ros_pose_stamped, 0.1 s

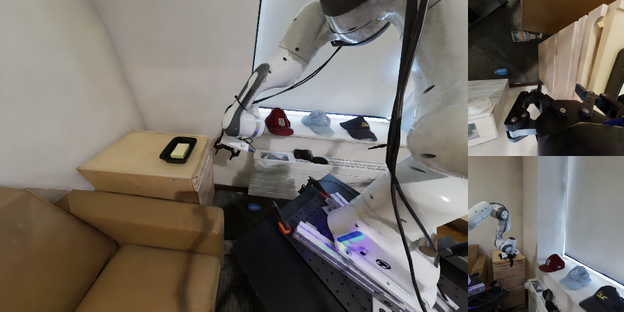R 588 111 -5, 20 29 -94, 57 75 35, 81. Camera 72 400 480, 63 -45 -63, -54 -84 5
pose: {position: {x: 0.5877, y: 0.1106, z: -0.0054}, orientation: {x: 0.313, y: 0.933, z: 0.170, w: 0.052}}
gripper: {position: 0.0814}

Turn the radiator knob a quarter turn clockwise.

pose: {position: {x: 0.5641, y: 0.0876, z: 0.0018}, orientation: {x: 0.309, y: 0.935, z: 0.165, w: 0.054}}
gripper: {position: 0.0854}
